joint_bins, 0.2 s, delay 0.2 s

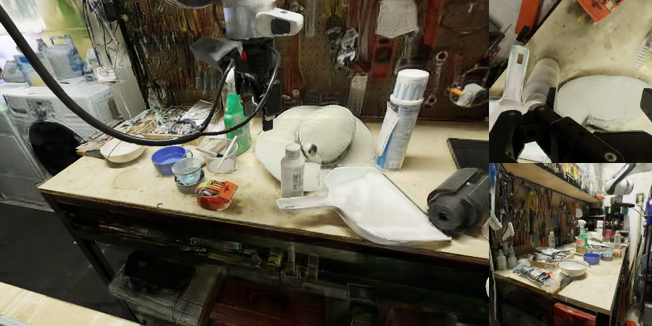R joints -25 20 -25 -91 11 112 -6, 459 -484 212, 3 -1 -100, 74 67 1, 84. Camera -25 -613 447, 78 27 -56, 28 -96 -8

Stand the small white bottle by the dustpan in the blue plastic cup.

123 134 128 138 130 123 125 254
